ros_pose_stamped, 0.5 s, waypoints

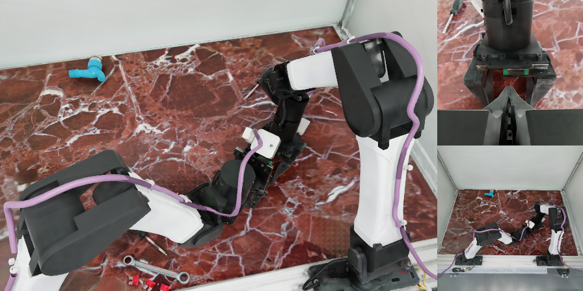R 266 -184 10, -26 25 -93, 70 72 0, 53. L 262 -181 69, 70 -69 -18, -70 -71 -1, 0. Camera -118 -3 724, 55 -11 -83, -19 -98 0
right_pose: {position: {x: 0.2658, y: -0.1843, z: 0.0101}, orientation: {x: -0.371, y: -0.910, z: -0.067, w: 0.170}}
right_gripper: {position: 0.0527}
left_pose: {position: {x: 0.2623, y: -0.1815, z: 0.0694}, orientation: {x: 0.709, y: -0.293, z: 0.596, w: 0.239}}
left_gripper: {position: 0.0000}

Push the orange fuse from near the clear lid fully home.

right_pose: {position: {x: 0.2739, y: -0.2005, z: -0.0144}, orientation: {x: -0.367, y: -0.920, z: -0.032, w: 0.132}}
right_gripper: {position: 0.0114}
left_pose: {position: {x: 0.2629, y: -0.1778, z: 0.0408}, orientation: {x: 0.728, y: -0.305, z: 0.572, w: 0.224}}
